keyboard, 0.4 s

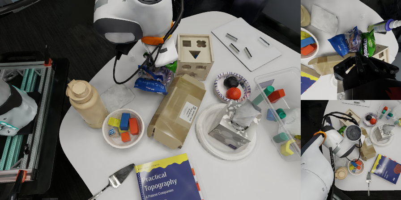R 38 565 429, 12 97 22, 44 -25 86, 7. Camera 739, 0 89 45, 100 0 0

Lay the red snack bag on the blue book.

> f2 x1
